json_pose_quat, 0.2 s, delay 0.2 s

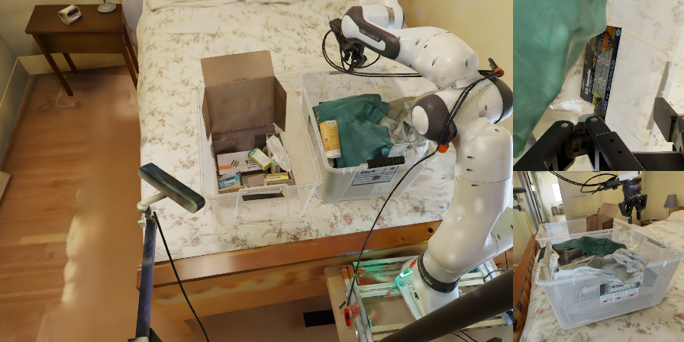R 742 127 270, 15 3 -99, 97 19 16, 48. Camera -293 587 1103, 57 -6 -82, -10 -99 0
{"arm": {"position": [0.742, 0.127, 0.270], "rotation": [0.050, 0.632, 0.771, 0.061], "gripper": 0.048}}

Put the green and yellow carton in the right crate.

{"arm": {"position": [0.667, 0.158, 0.285], "rotation": [0.038, 0.511, 0.858, 0.034], "gripper": 0.066}}
